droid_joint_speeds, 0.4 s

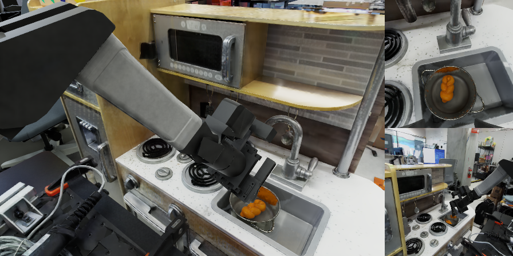R joints -11 149 97 4 0 0, 565 -112 80, 66 -13 -74, -20 -98 -1, 74. Camera 193 -307 516, 63 56 -54, 65 -76 -3

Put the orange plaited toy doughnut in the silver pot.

[0.00, 0.01, 0.01, -0.01, -0.01, 0.00, 0.00]
